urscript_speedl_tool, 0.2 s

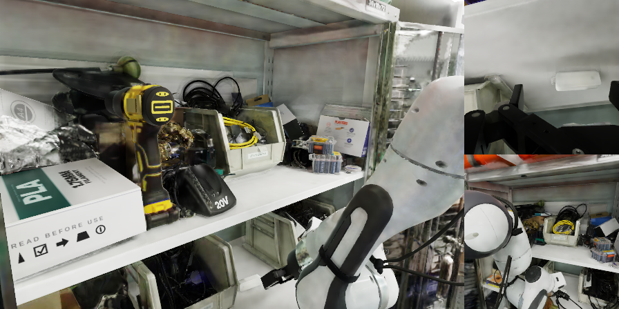R 128 473 698, -31 75 59, -88 0 -47, 88. Camera 536, 0 20 98, 100 -2 0

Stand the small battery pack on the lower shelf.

speedl(in_tool([0.062, -0.080, -0.149, 0.07, 0.24, 0.10]), a=5)
rq_move(1)
